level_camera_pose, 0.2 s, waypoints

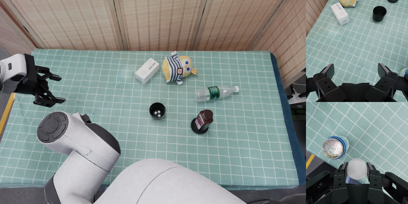R -212 689 92, -1 100 -2, 85 1 53, 36. L -347 603 303, 49 85 21, 32 5 -94, 85. Camera 865, -1 92 38, 100 1 0
R447672273499600498585501553036 L413651326549585521532505406085

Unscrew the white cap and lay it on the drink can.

R438675273501600499586500552000 L410650324547586518534501406085
